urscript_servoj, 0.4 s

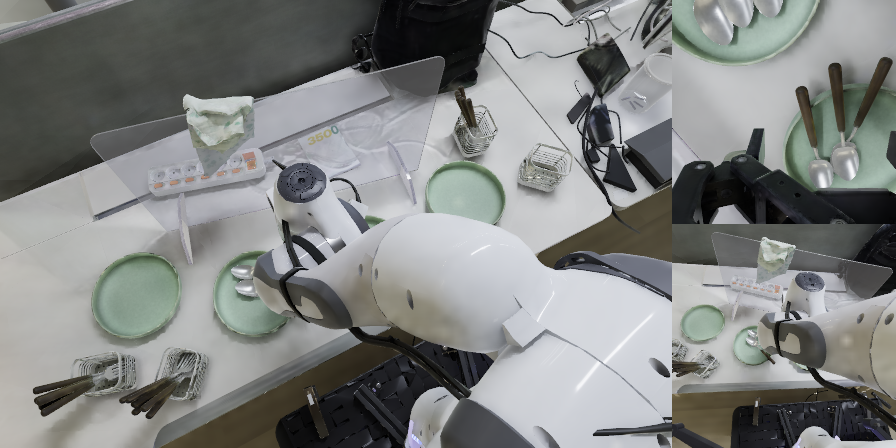R joints 12 -4 1 -152 6 152 -39, 421 105 177, 4 4 -100, -73 68 0, 89. Camera 138 173 1039, 34 -17 -92, -45 -89 0
servoj([0.2138, -0.0611, 0.0255, -2.6559, 0.0989, 2.6553, -0.6805])
rq_move(0)

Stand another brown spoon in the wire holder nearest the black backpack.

servoj([0.2570, -0.0330, 0.0502, -2.6527, 0.1590, 2.7030, -0.8287])
